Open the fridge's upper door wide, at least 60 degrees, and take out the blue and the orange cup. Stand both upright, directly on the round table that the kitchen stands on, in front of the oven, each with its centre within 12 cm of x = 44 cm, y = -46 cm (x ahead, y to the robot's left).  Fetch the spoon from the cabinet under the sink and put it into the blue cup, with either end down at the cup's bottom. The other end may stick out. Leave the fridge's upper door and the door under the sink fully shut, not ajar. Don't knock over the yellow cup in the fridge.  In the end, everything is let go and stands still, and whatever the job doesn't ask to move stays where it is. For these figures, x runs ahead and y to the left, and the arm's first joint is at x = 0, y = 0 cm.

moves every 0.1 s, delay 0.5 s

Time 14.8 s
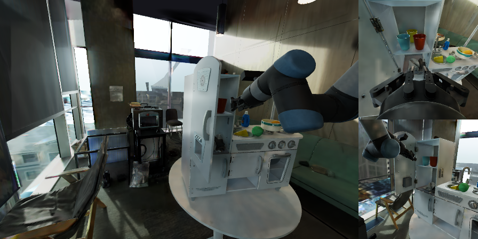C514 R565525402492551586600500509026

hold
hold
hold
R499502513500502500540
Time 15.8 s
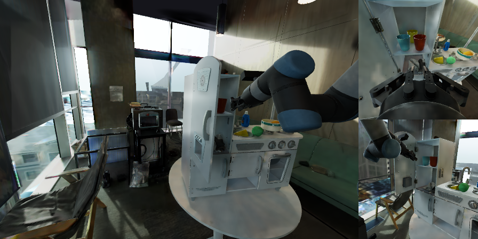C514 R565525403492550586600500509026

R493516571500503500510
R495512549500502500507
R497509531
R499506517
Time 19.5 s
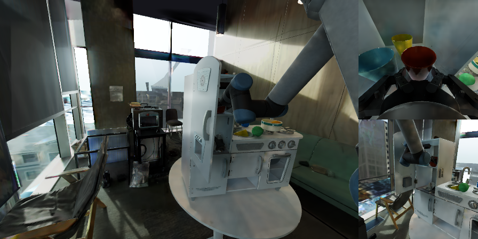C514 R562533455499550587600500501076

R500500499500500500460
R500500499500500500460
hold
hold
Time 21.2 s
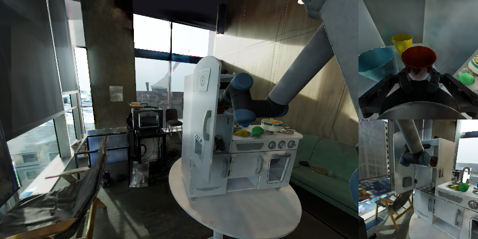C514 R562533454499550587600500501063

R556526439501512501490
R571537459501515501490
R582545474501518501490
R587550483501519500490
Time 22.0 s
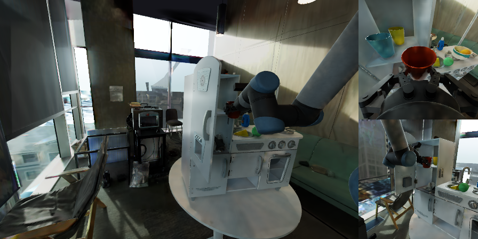C514 R575536425507550586600500492063

R590560496500523500490
R588563497501524500490
R587565499501525500490
R585567501501526500490
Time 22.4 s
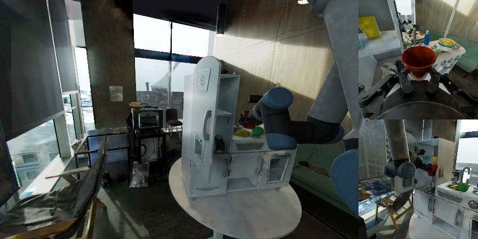C514 R596548422520550584597500477063

R584569503501526500490
R581572505501527500490
R580574506501528500490
R577576508501529500490
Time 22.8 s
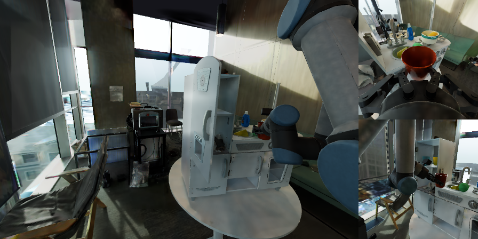C514 R617563421536551579591500459063

R575578509501530500490
R574580510500531500490
R572581510500531500490
R571582511500531499490
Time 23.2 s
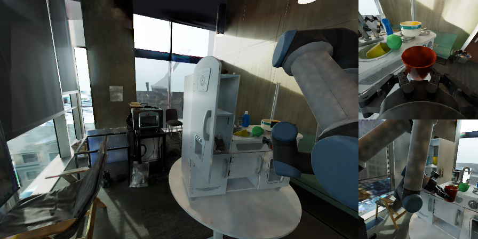C514 R637579422552551569580500440063

R571582511500531499490
R570582511500531499490
R569583511500531499490
R563586512501528500490
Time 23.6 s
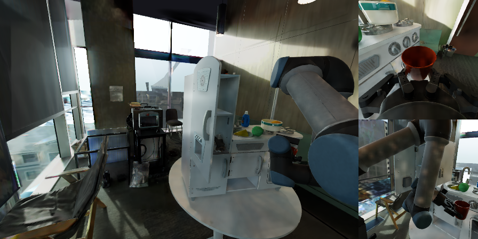C514 R655597424567551555563500423063

R557590513501526500490
R545594514501521500490
R536598515500517500490
R525602516500512499490
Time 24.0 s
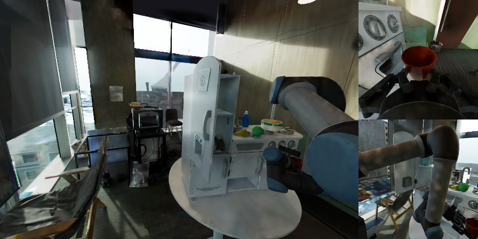C514 R672617427579550536542499409063

R517604517500509499490
R510601515500506499490
R506596512500504500490
R503582508
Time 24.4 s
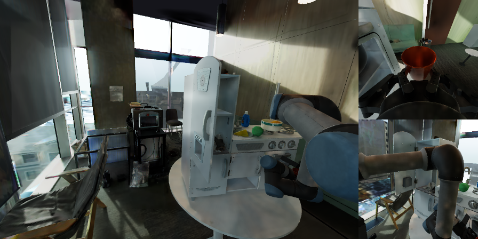C514 R685638430584550518521500402063

R501570504
R500553502
R500541500
R500527500
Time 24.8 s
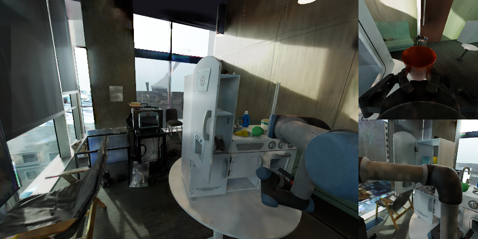C514 R690662434586550511513499401063

R500517500
R500510500
R500505499
R500503499
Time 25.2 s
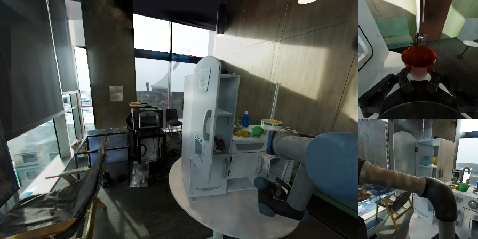C514 R691679436586550509511499401063

R500502499
hold
hold
hold
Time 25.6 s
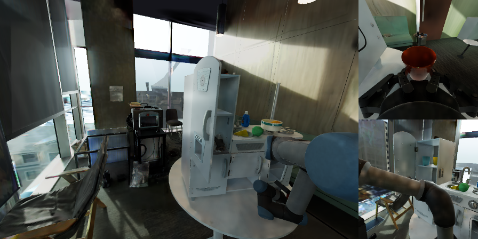C514 R691684436586550509511499401063

hold
hold
R500499500501500500514
R500499500500500500513
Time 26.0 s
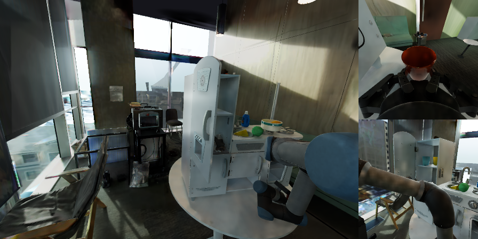C514 R691685436586550509511499401063

R500499500500500500513
R500500500500500500513
R500500500500500500513
hold
hold
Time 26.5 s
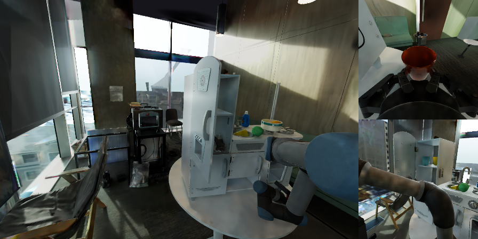C514 R691685436586550510511500401063

hold
hold
hold
hold
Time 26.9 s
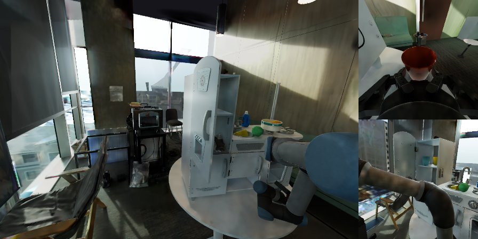C514 R691685436586550510511500401076

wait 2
R491490500
R483480499
R473460496
R466443494
R468425489
R471411485
R474403482500498500500
R475398481500496500500
R471397480500492500500
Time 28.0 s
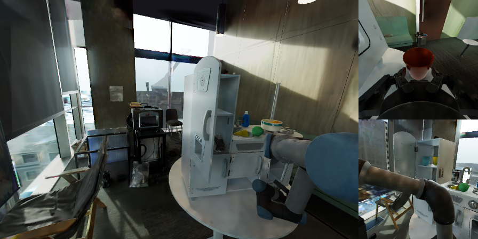C514 R687681435586550509511500401076

R466397480501488500500
R459399481501482500500
R453402482501477500500
R449403483500473500500
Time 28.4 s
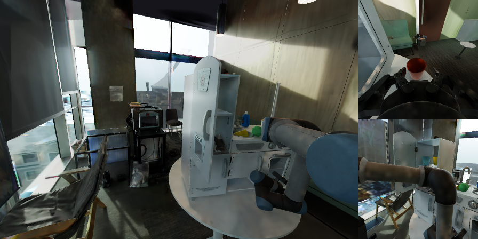C514 R680662432586550510511500401076

R446405483500471499500
R444405483500469499500
R443406483500469499500
R441407484500468499500
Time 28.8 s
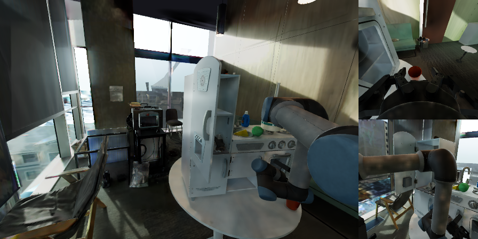C514 R673638427585550517520500402076

R439407484500468500500
R435410486500468500500
R432412488500468500500
R427416491500467500500
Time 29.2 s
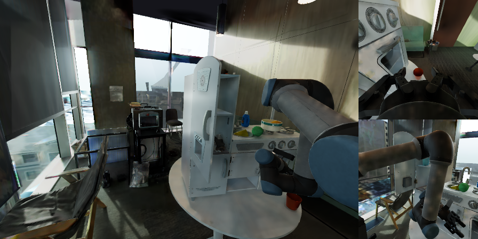C514 R661615423578550536542500409076

R424419493501467500500
R419423496501467500500
R415427498501468500500
R411432501500468500500
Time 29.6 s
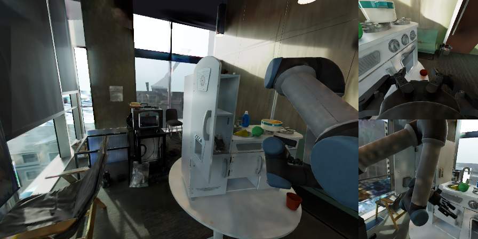C514 R646594419566550555564500423076

R408436503500468499500
R405442506500469499500
R403445508500469499500
R401448510500469500500
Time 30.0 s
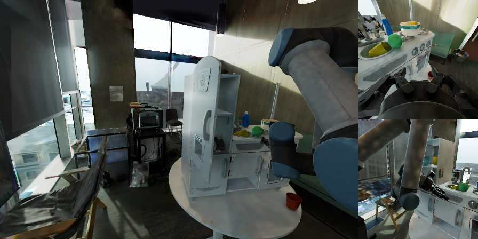C514 R629574418549550571582500443076

R401450511500469500500
R400450512500470500500
R400450513500470500500
R400451513500470500500
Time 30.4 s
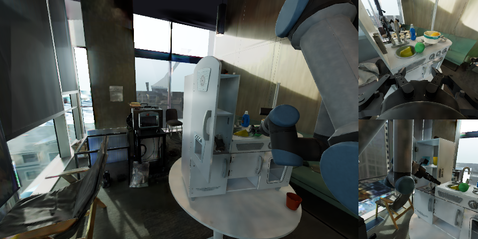C514 R607558419529550582594500466076

R400451514500470500500
R404458522500473500500
R408465529500477500500
R425477534500483500500
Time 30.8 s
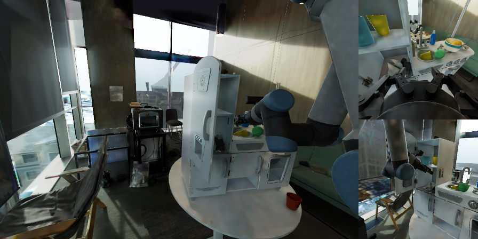C514 R584547422508550586600500491076

R440487536500489500500
R460494528500493500500
R475498519500496500500
R486500511
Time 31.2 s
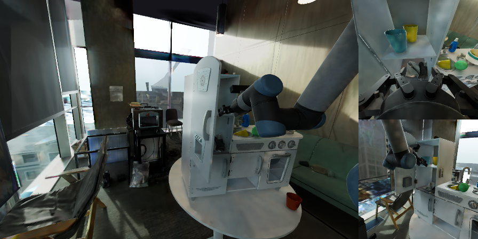C514 R561536426487550585599500515076

R492501505
R495501502
R497501501
hold
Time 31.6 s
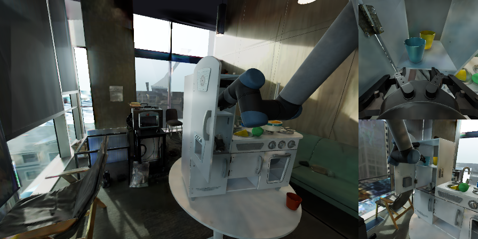C514 R546532434478550584597500525076

hold
hold
hold
hold
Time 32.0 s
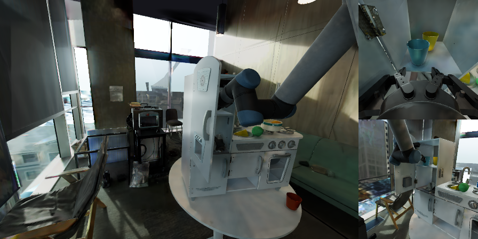C514 R543531436477550583596500527076

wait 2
R499503509
R497505518
R494506529
R492505537
R490504540
R490502541
R490501538
R491501535
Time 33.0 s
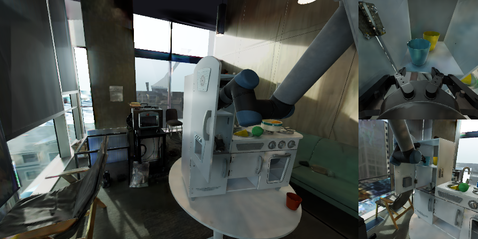C514 R542532437476550583596500527076

R494501526
R496501517
R498500510
R499500506
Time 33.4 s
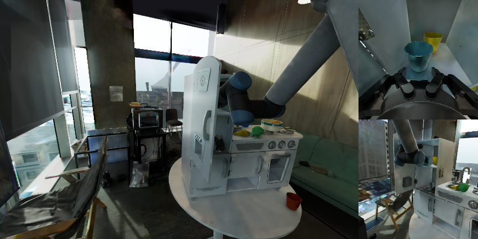C514 R540533446476550583596500527076

R499500504
R500500503
hold
hold
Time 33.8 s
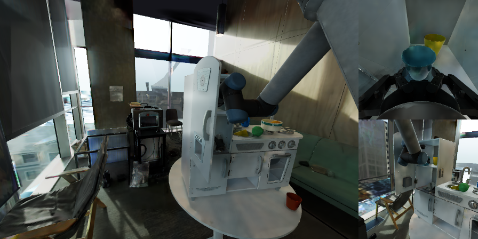C514 R539533452476550583596500527076

hold
hold
hold
hold
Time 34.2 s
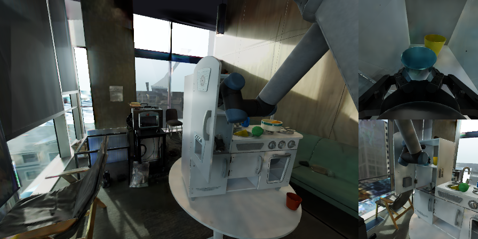C514 R538533453476550583596500527076

R500500499500500500460
R500500499500500500460
R500500499500500500460
hold
R500500499500500500460
R500500499500500500460
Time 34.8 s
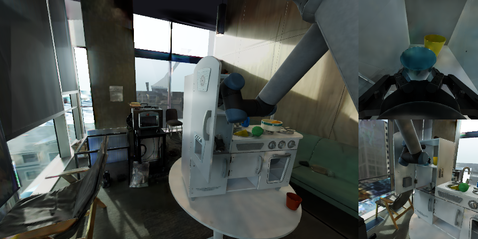C514 R538533454477550583596500527076

R500500499500500500460
R500500499500500500460
hold
hold
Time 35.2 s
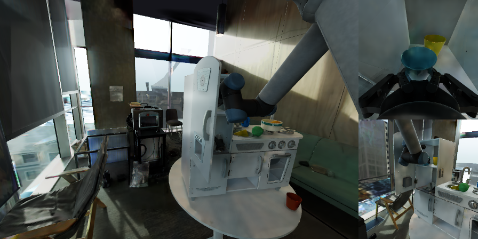C514 R538533454477550583596500527064

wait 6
R502493491
R505486481
R511485458
R517486438
R525491422501501500490
R531495412501502500490
R548506422501507500490
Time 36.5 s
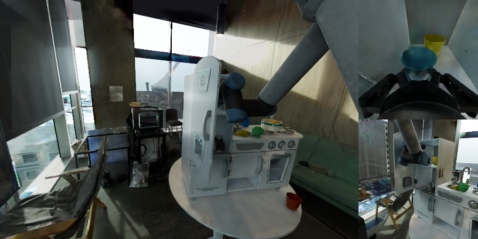C514 R539533453477550583596500527064

R563516434501512500490
R578527455501518500490
R588535472501522500490
R593540485501524500490
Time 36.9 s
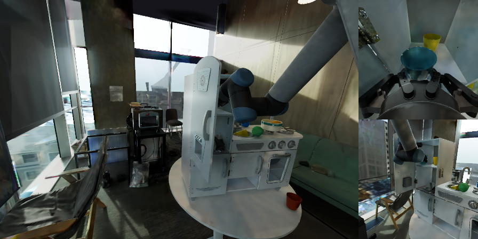C514 R542531440477551583596500527064

R596543492501526500490
R598545495501526500490
R599546497500527500490
R599548497500527500490
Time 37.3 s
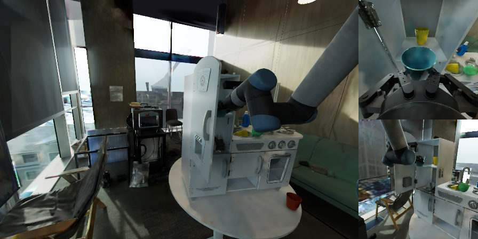C514 R556534423484551585598500519064

R599549498500527500490
R597552498500528500490
R595555499501528500490
R592560499501530500490
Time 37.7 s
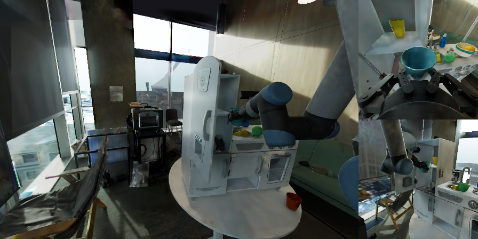C514 R578544421502550586600500498063

R589564500501531500490
R585570502501532500490
R581574503501533500490
R576579504501534500490
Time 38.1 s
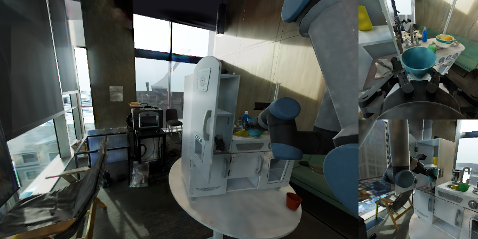C514 R602556420521550584597500476063

R571583505501535500490
R565587505501536500490
R561590506501537500490
R556593506501537500490
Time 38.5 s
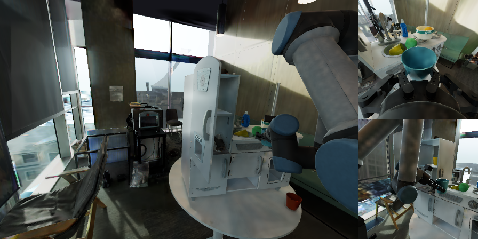C514 R623571420541550576588500453063

R553594507500537499490
R550596507500537499490
R548596508500536499490
R544598508500533499490
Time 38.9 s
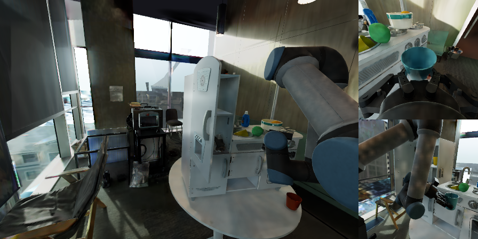C514 R640591422561550561571500430063

R540600508501530499490
R533602508501524499490
R527604507501520499490
R520606507501514500490
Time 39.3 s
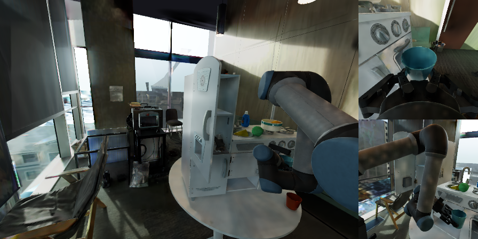C514 R653613423577551539546500411063

R515607507500510500490
R511603506500506500490
R508599505500504500490
R505585502
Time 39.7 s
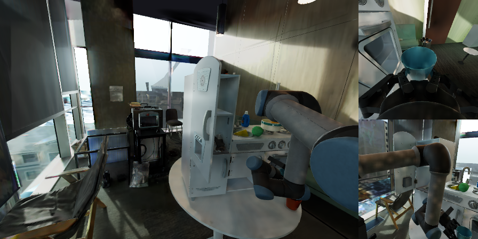C514 R663636425584550519522499403063

R504572501
R502555499
R502542499
R502527499
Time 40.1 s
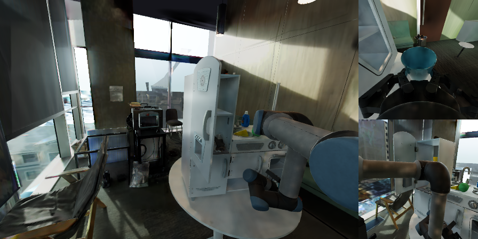C514 R666661427586550511513499401063

R502517499
R501510499
R501505499
R501503499
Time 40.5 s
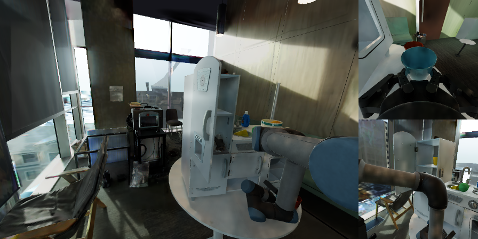C514 R667679428586550510512499401063

R501502499
hold
hold
hold
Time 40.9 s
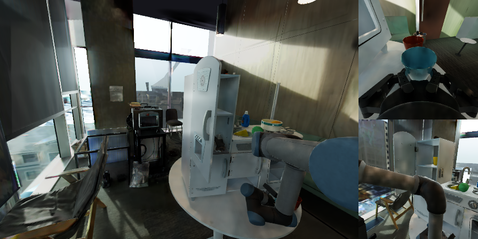C514 R667684428586550510512499401063

hold
hold
R500499501500500500515
R500499500500500500515
